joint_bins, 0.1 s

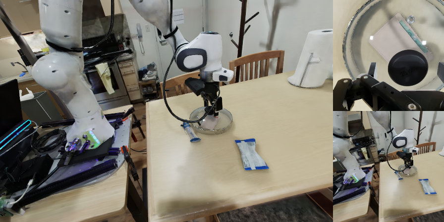R joints 5 26 -8 -126 8 153 -12, 551 -30 65, 0 0 -100, -8 100 0, 90. Camera 304 -589 479, 5 84 -53, 97 -17 -17

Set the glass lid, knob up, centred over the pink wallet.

129 119 126 127 126 120 130 255
